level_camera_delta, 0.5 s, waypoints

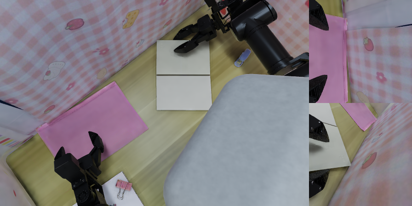R 82 859 432, -82 52 -25, 0 43 90, 60. L -261 785 60, -41 57 71, 86 0 50, 92. Camera 886, 0 97 22, 100 0 0

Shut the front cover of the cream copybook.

R501445475500500500499
